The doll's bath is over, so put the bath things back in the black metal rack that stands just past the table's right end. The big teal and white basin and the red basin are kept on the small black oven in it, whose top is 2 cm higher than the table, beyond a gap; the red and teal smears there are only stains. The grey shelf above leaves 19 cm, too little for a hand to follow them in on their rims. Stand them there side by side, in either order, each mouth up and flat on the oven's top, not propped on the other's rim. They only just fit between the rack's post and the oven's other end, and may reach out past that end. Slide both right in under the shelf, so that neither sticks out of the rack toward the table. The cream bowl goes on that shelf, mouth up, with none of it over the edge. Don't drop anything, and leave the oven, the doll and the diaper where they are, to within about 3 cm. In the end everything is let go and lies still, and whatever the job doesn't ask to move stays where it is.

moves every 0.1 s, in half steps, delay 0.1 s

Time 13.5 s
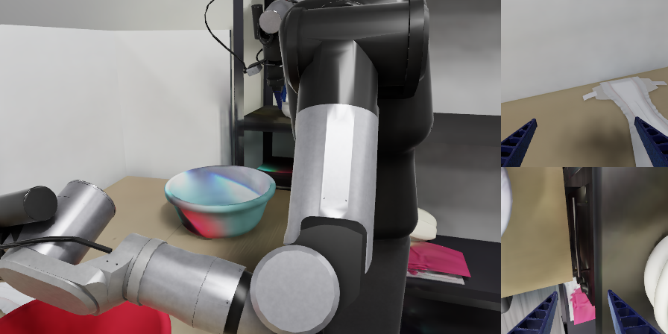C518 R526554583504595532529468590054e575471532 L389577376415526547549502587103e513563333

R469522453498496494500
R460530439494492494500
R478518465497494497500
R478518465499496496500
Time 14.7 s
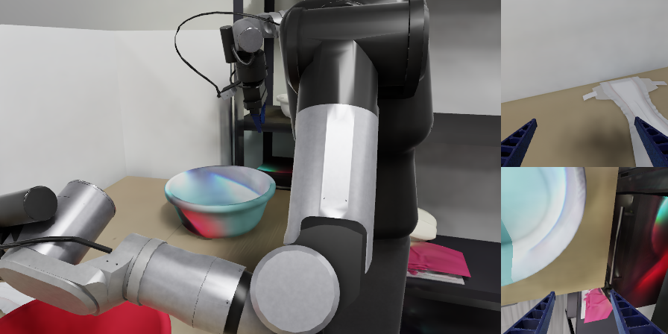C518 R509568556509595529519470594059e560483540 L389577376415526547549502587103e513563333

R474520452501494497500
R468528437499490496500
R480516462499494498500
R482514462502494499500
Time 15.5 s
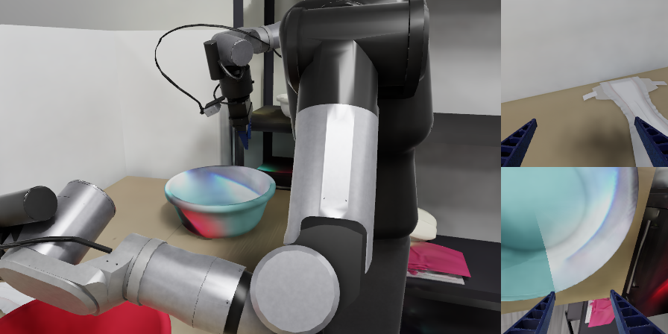C518 R499576537508595530511469594059e544494542 L389577376415526547549502587103e513563333

R479518448504494499506
R475524434502490499500
R486514462502494499500
R488512462502494499500
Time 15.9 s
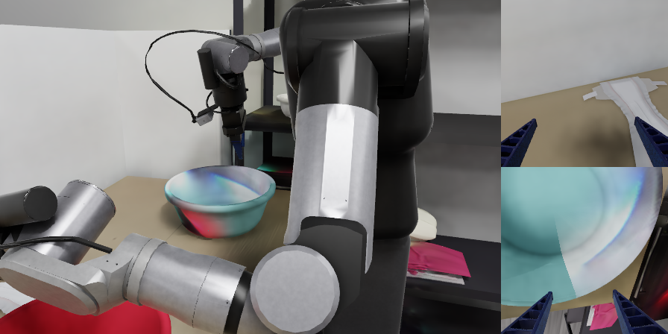C518 R494580526507595532507468594064e534501540 L389577376415526547549502587103e513563333

R481516447504492501500
R479520433502490499500
R490510461502494499500e461496483
R488510462504494501500e458490480
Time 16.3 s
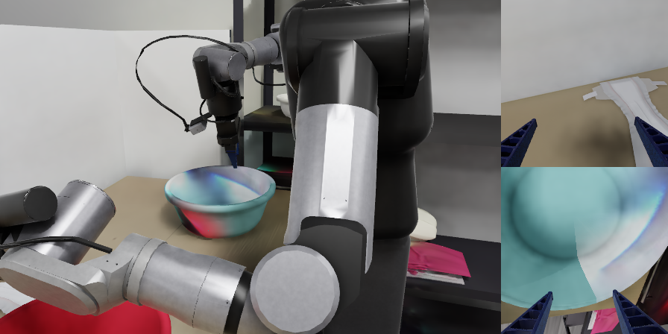C518 R490584516506594533503466594064e524506536 L389577376415526547549502587103e513563333

R484514448506492500500
R481518433504490501500
R488510462503494501500
R490508463504494501500e459488471
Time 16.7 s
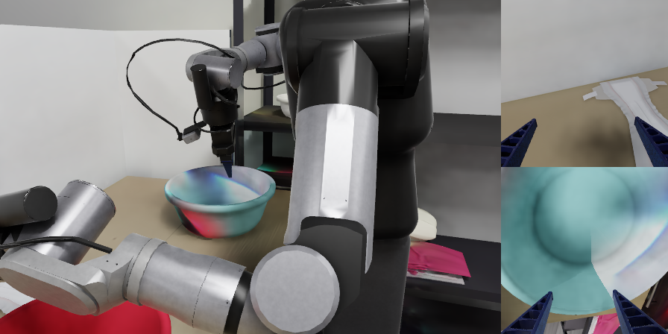C518 R487586506503593536500464593064e515507531 L389577376415526547549502587103e513563333

R486512448507492502500e444488455
R483514440505490503500
R489510464504494501500
R491508471504496501500
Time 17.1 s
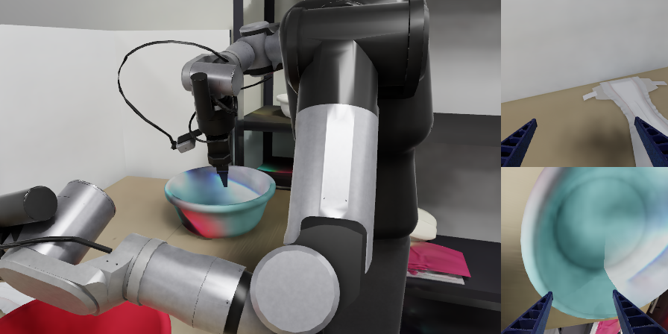C518 R485589495500592539496461592064e506507523 L389577376415526547549502587103e513563333

R490508469504496501500e467478462
R493506471e467468462
R490502482505496503500
R495504485
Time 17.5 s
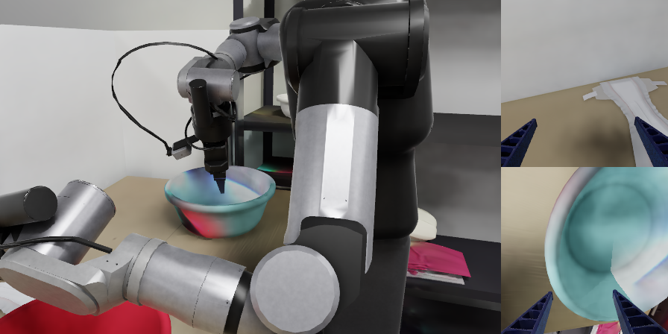C518 R483591489498591541494459591064e500505516 L389577376415526547549502587103e513563333

R498502486
R497502490503498501500e484474476
R497502490e483466474
R494500494
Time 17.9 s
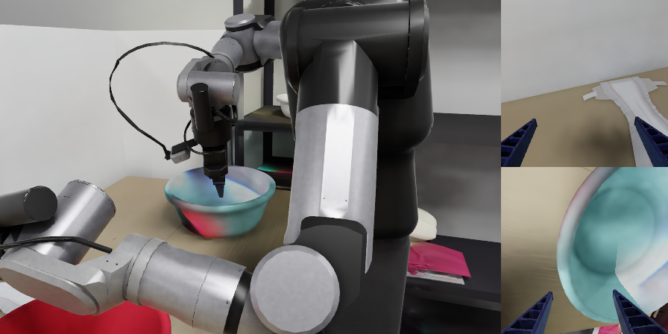C518 R482592485497591542493458591064e497503511 L389577376415526547549502587103e513563333

R496502493502498499500
R500502492
Re493486485
Re494484489
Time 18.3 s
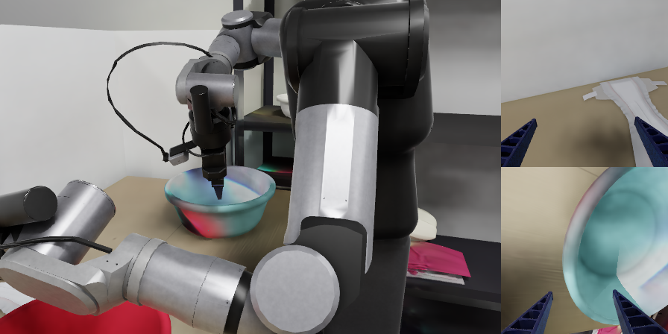C518 R482592484497591542492458590064e495501509 L389577376415526547549502587103e513563333

R497498503
hold
hold
hold
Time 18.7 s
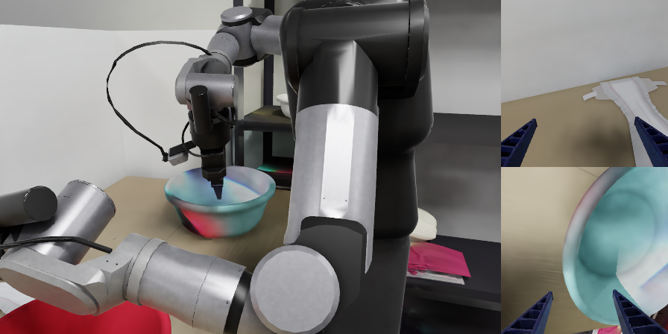C518 R481592484497591542492458590064e494501506 L389577376415526547549502587103e513563333

hold
R499528504513500500500
R499558509521500502500
R502544508515500502500
R502540514515500502500
R497554518520500502500
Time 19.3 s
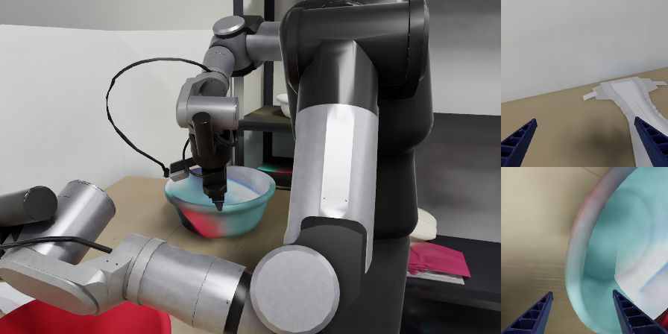C518 R481601485495585552492448585064e491507501 L389577376415526547549502587103e513563333

R501558525516502499500
R497550530511502501500
R498538526
R502528520
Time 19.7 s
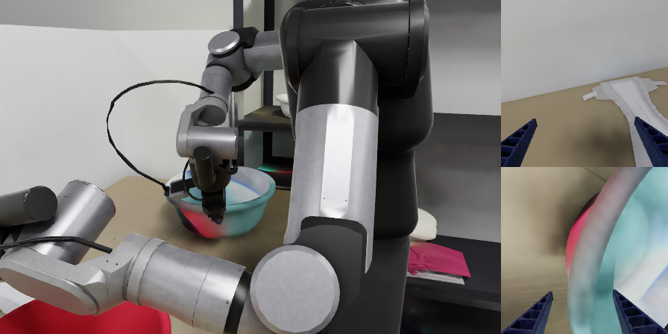C518 R480611489495580560493440580064e490515495 L389577376415526547549502587103e513563333

R499514511500500500460e508520512
R500504506500500500460e507516510
R501500502500502500460
R499500503500500500470
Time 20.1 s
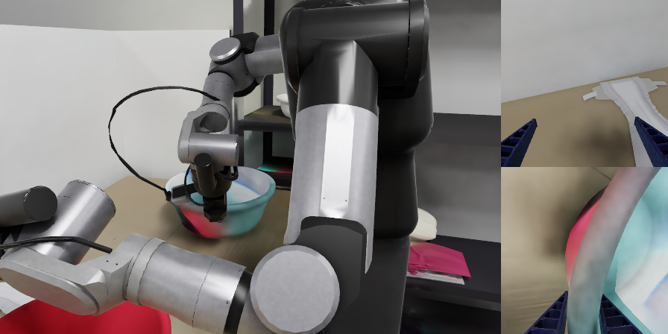C518 R481614491495580560493440580026e491518497 L389577376415526547549502587103e513563333

R499500503502500499480
R499498503502500499480
R501498502500500500480
R501484502
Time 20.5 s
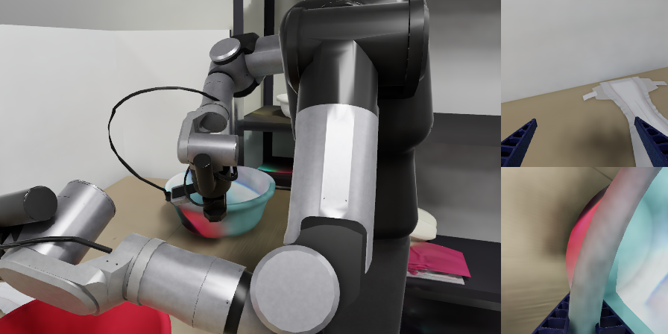C518 R481614491495580560492440580021e491517497 L389577376415526547549502587103e513563333

R499472503
R497446499
R497428499
R496450501
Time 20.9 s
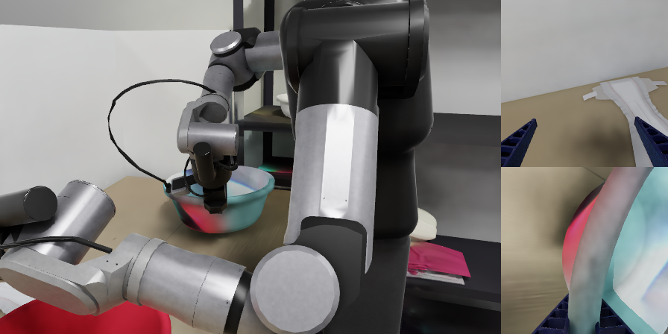C518 R481607491496581559492441580021e491514499 L389577376415526547549502587103e513563333

R497482503
R501496502
R501496502
R501496502
R499496503
R499496503
hold
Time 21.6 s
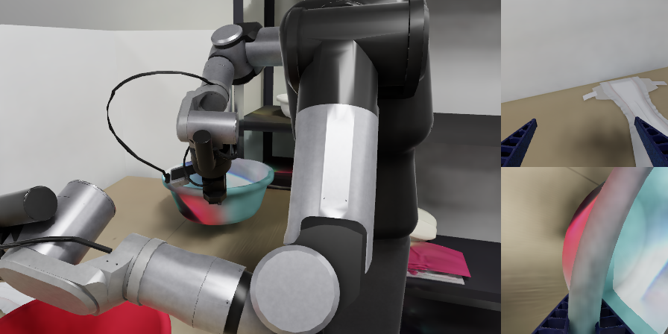C518 R481603491495580560492440580021e491511500 L389577376415526547549502587103e513563333

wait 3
R506500513503506501490
R512502524506510500490
R523504541508516500490
R529506552510520499490
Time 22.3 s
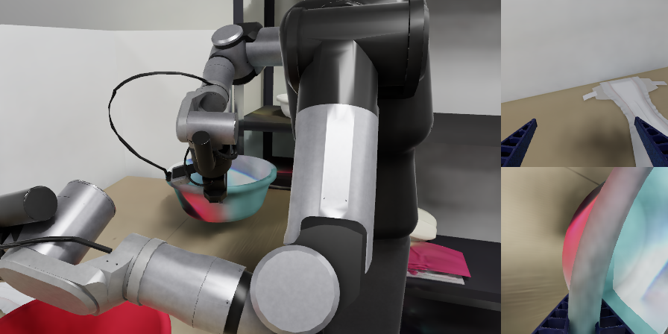C518 R482602494497579562497438579021e492511501 L389577376415526547549502587103e513563333

R536504562508524498490
R539504563502526499490
R539504557500524500490
R542504552499522498490
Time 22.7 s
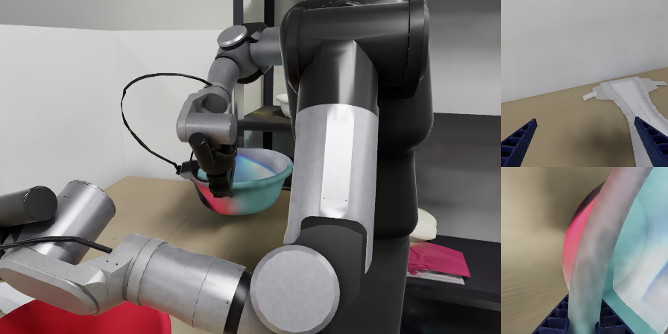C518 R489602507508576564510435575021e496510509 L389577376415526547549502587103e513563333

R544504553499522498490
R545504557500524500490
R545504555497522499490
R545502557499520498490
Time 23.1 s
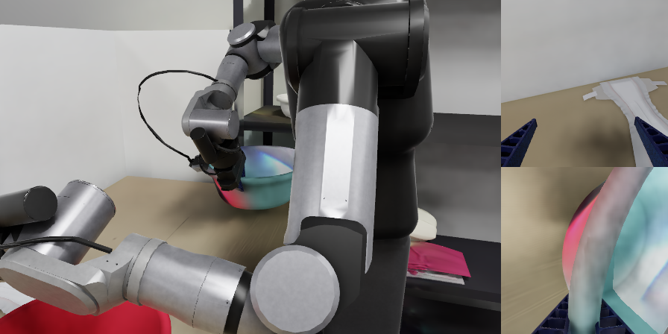C518 R497603518519576562522435573021e503508519 L389577376415526547549502587103e513563333

R547502556500518500490e549502550
R545502557500516500490e555504550
R543500558499514498490
R541500556499514498490
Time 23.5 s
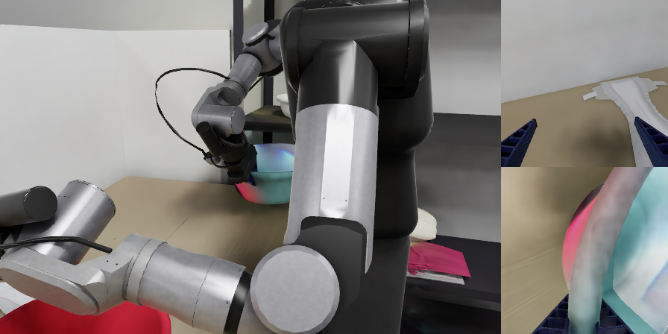C518 R507602532528576559532435569021e514507529 L389577376415526547549502587103e513563333

R540502559500512500490
R539502563500508500490
R538502561500506500490e558500532
R536504560e560504529
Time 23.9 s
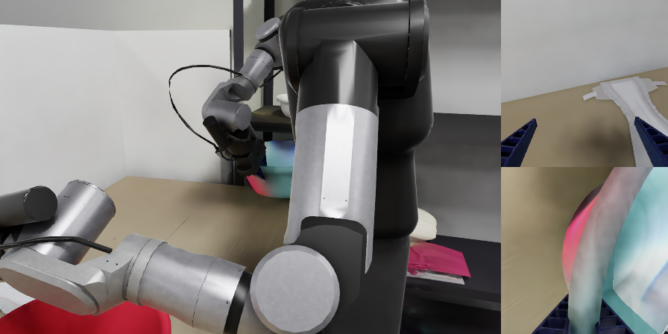C518 R514602545531576557537435567021e524504536 L389577376415526547549502587103e513563333

R534504563
R531504564
R529504566500500500490
R530504570500496500490
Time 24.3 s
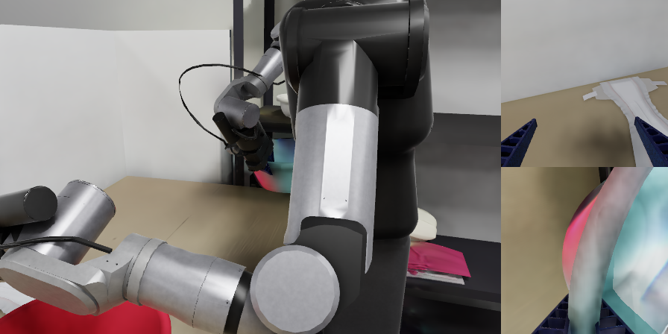C518 R519602556531577556537436567021e533503540 L389577376415526547549502587103e513563333

R529504571502494499490
R529504571502494499490e545500511
R526506569500492500490e547500510
R522506571501490502490
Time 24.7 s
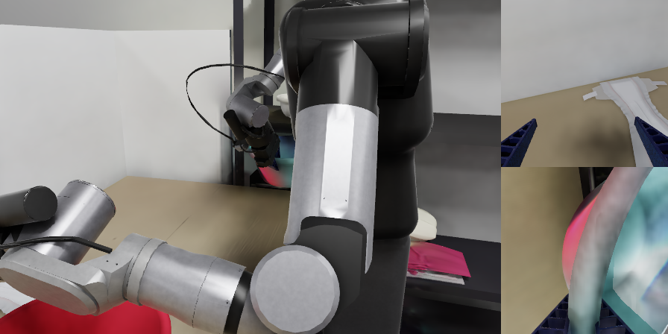C518 R526603572528577558532436570021e542501542 L389577376415526547549502587103e513563333

R522508571503488501490
R524506570502486499490
R526504561502488499490
R517502547502492499490
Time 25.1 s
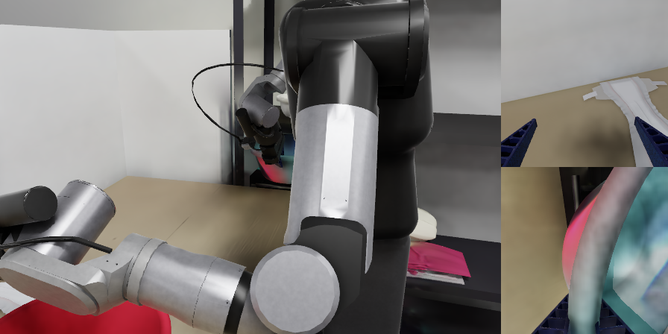C518 R529604583522577560526436572021e548499543 L389577376415526547549502587103e513563333

R514504538500492500490
R513506534501492502490
R514504531502494499490
R512504526
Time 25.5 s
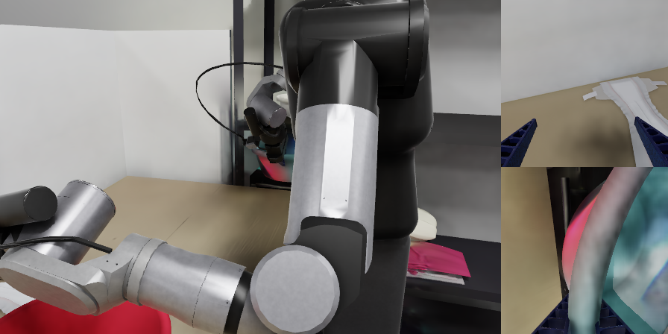C518 R531606590519577561521436574021e551498543 L389577376415526547549502587103e513563333

R508502525503496501490
R507502521
R507500515
R504504511
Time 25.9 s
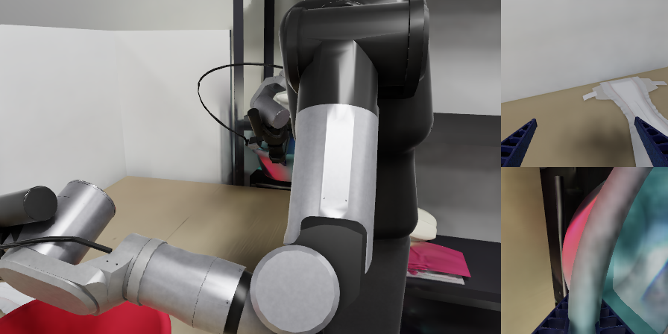C518 R532606593517577562520436574021e551498543 L389577376415526547549502587103e513563333

R502508508502498499490
R502512506
R502512506
R500506508500498500534e507508502
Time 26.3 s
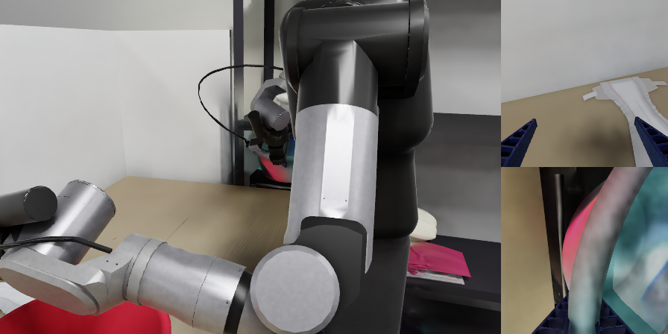C518 R533608593517576562520435574021e551499543 L389577376415526547549502587103e513563333

R502502508500498500534e509506501
R501502502501500502527
R497504499498500501507
R497506497
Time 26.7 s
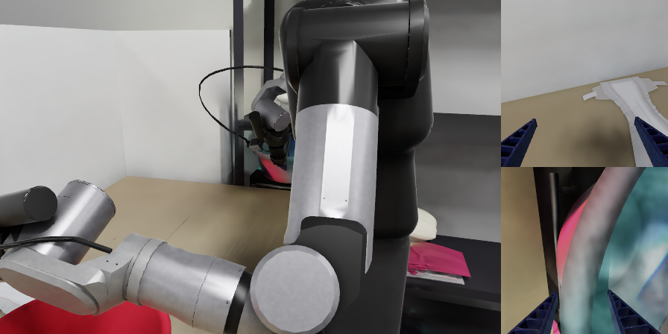C518 R533608595518576563519435573053e552500544 L389577376415526547549502587103e513563333

R495506497
R497504497
R497504499
hold
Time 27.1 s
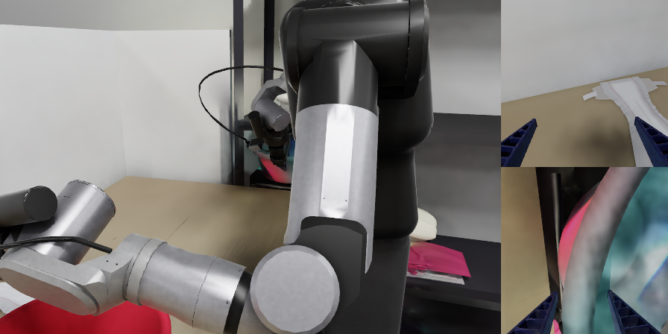C518 R533608594517576562519435574053e552500544 L389577376415526547549502587103e513563333

hold
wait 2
R495472477
R487444454
R492448440505494503491
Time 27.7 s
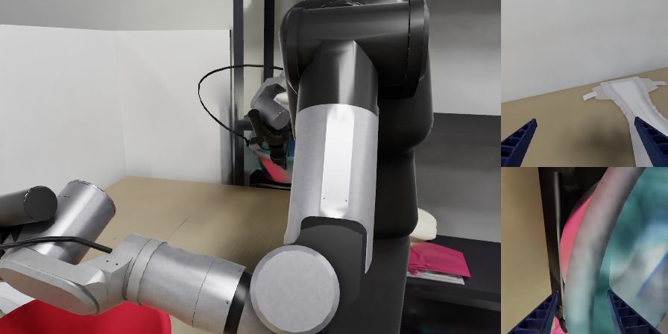C518 R533604592518576562519435574053e553498543 L389577376415526547549502587103e513563333

R502464434509486503491
R508484453504488499495
R528510468508486500481
R546526473519478500481
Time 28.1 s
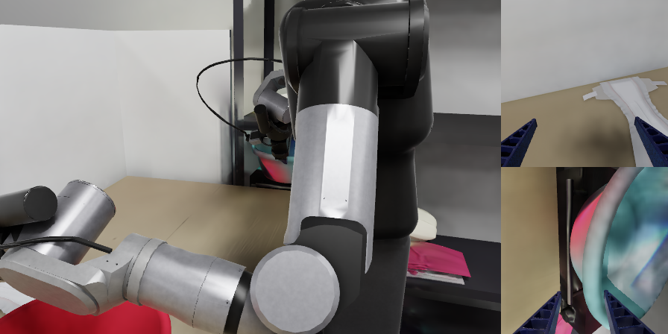C518 R532598582511572568515431571042e556494543 L389577376415526547549502587103e513563333

R545528469509484495490
R540530494503490497485
R539536523509488501486
R548538518508490498492
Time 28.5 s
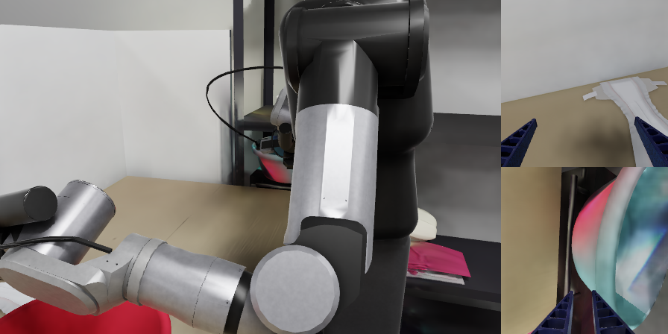C518 R540605580501566575507425566015e557500544 L389577376415526547549502587103e513563333

R545536524508492500491e517534501
R544540532508490500492e521540500
R541532525506492498500
R516520539504496499496
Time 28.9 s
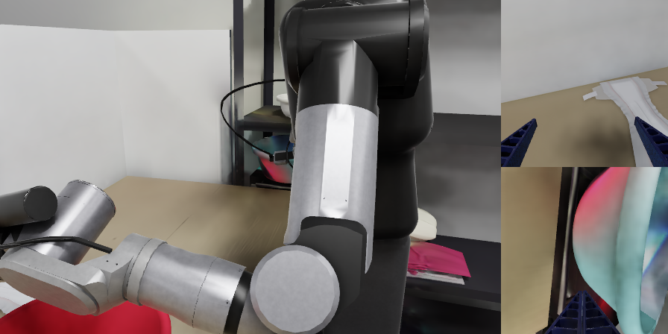C518 R548612585496562578502422562003e559506544 L389577376415526547549502587103e513563333

R502518558
R496508568
R493502563
R488496567
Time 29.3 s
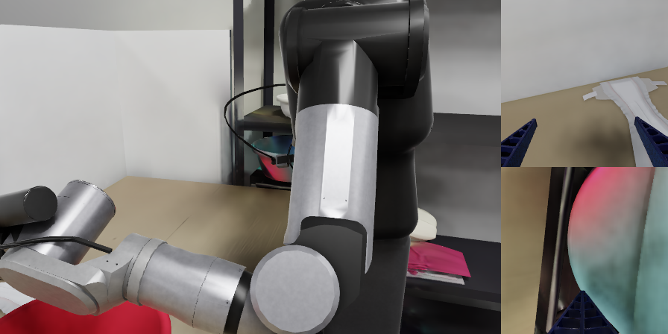C518 R548616596496563578501422563000e559508544 L389577376415526547549502587103e513563333

R488494567
R488492562
R492492553
R491492545e506508500
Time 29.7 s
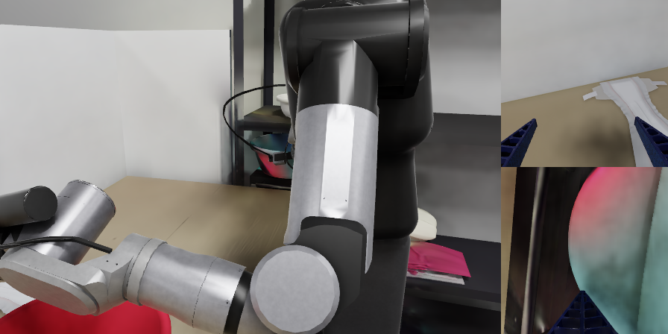C518 R547617606496563578501422563000e558509544 L389577376415526547549502587103e513563333

R494492529e508506500
R500494525
R500496525
R498492526
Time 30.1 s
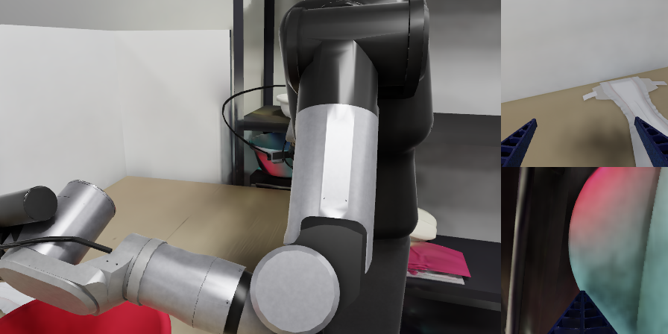C518 R546617611496563578502422563000e559510543 L389577376415526547549502587103e513563333

R496492522
R496492520
R496492522
R496492522
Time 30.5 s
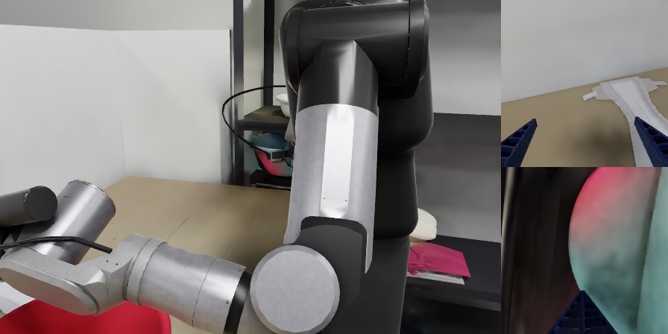C518 R545617613496563578502422563000e559511543 L389577376415526547549502587103e513563333

R496492520
R496492514
R497492509
R498492507
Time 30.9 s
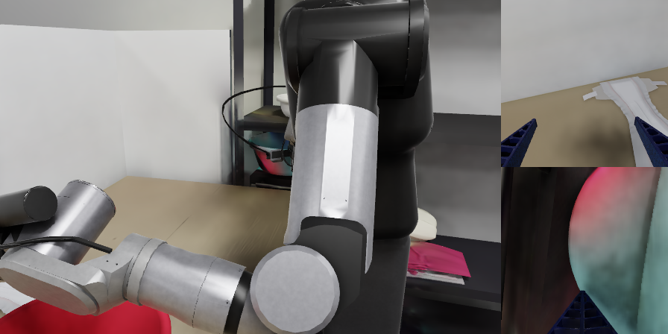C518 R545618615496563578502422563000e558511543 L389577376415526547549502587103e513563333

R498492507
R498492507
R498492507
R500494506
R502494506
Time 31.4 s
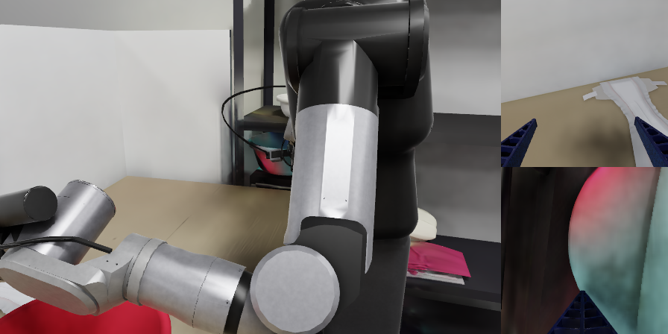C518 R545617616496562578502422562000e558511543 L389577376415526547549502587103e513563333

R501496504
hold
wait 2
R491498471
R482498443
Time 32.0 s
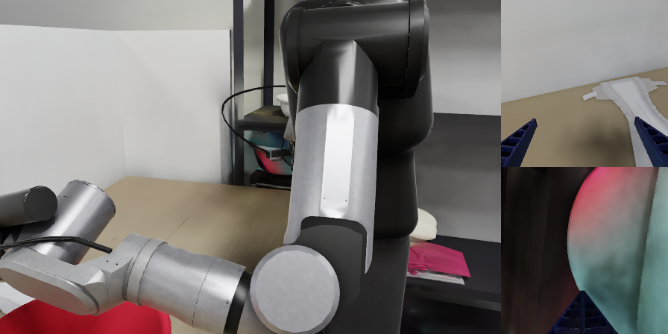C518 R545615615497560580502420560000e558511543 L389577376415526547549502587103e513563333

R474506424
R473510422
R475510420
R475510420
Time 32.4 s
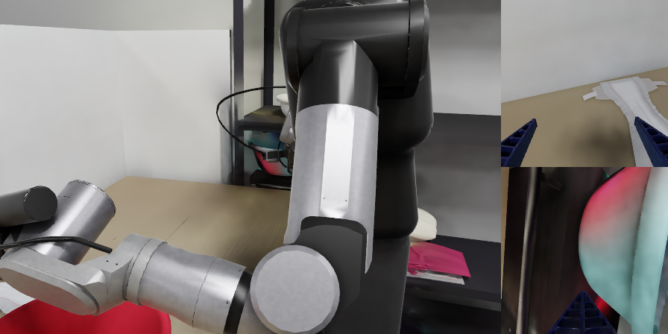C518 R540614603496559580502420559000e558510543 L389577376415526547549502587103e513563333

R470514419494492500500
R467512420492486500500
R464512419491484499500
R479512446493492498500
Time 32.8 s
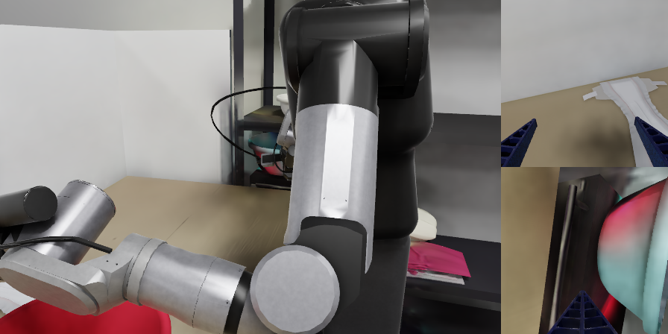C518 R533614589491560579498420561000e557510543 L389577376415526547549502587103e513563333

R475514447491488499500
R466508437491480499500
R459510425491476497500
R477510446492484496500e506510500
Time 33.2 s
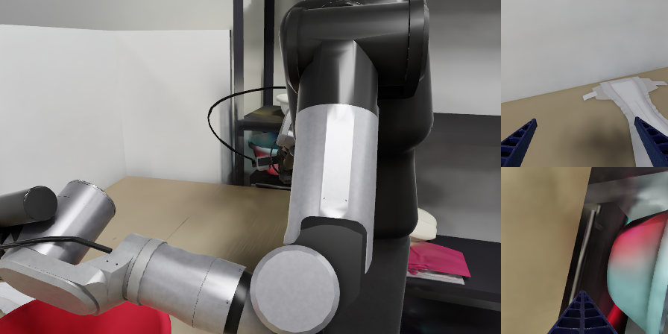C518 R528614581484563576491422562000e556511543 L389577376415526547549502587103e513563333

R474510445491484499500e508510498
R467508435491480499500
R459508425491478497500
R472510446493486498500
